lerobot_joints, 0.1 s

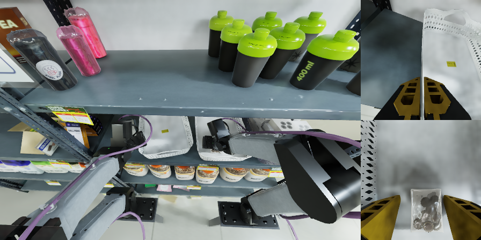R joints 23 87 34 -8 13 23, 305 -140 17, 52 -3 -85, -5 -100 0, 76. L joints 1 54 23 -12 -2 -18, 280 241 92, 73 5 -69, 25 -95 20, 2. Camera -56 12 625, 65 5 -76, 5 -100 -2
{"right_j1.pos": 23.2, "right_j2.pos": 87.0, "right_j3.pos": 34.2, "right_j4.pos": -8.2, "right_j5.pos": 13.4, "right_j6.pos": 22.8, "right_grip.pos": 82, "left_j1.pos": 1.1, "left_j2.pos": 54.2, "left_j3.pos": 23.0, "left_j4.pos": -12.1, "left_j5.pos": -1.9, "left_j6.pos": -17.9, "left_grip.pos": 2}

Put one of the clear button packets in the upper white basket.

{"right_j1.pos": 23.1, "right_j2.pos": 87.8, "right_j3.pos": 32.7, "right_j4.pos": -8.2, "right_j5.pos": 12.0, "right_j6.pos": 22.3, "right_grip.pos": 71, "left_j1.pos": 1.1, "left_j2.pos": 54.2, "left_j3.pos": 23.0, "left_j4.pos": -12.1, "left_j5.pos": -1.9, "left_j6.pos": -17.9, "left_grip.pos": 0}
